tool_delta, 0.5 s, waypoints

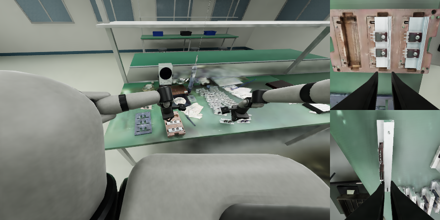R 482 507 401, 9 100 1, 16 -3 99, 8. L 25 474 377, 14 99 6, 17 4 -98, 20. Base. Camera 567, 0 72 70, 100 0 0

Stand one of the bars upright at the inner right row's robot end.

R501501514500500500492 L495499512499499498501 B500500500
